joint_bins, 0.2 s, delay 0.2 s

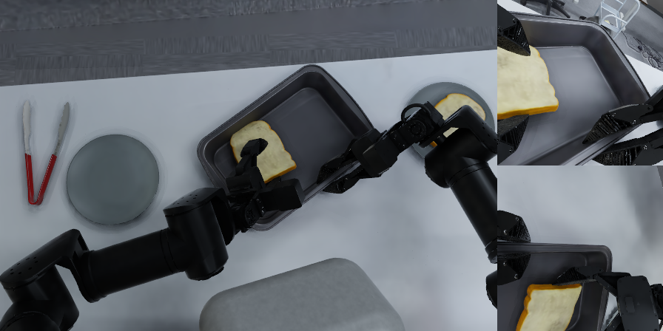R joints -32 -36 43 -66 2 -33 83, 361 -131 46, -30 64 -71, 81 57 17, 13. L joints -31 32 -71 -118 12 62 8, 418 -23 44, 60 -39 -70, -80 -33 -50, 77. Camera 156 35 1123, 23 -1 -97, -3 -100 0

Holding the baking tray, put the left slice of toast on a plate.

128 128 128 128 128 128 128 0 127 128 120 120 116 137 139 209
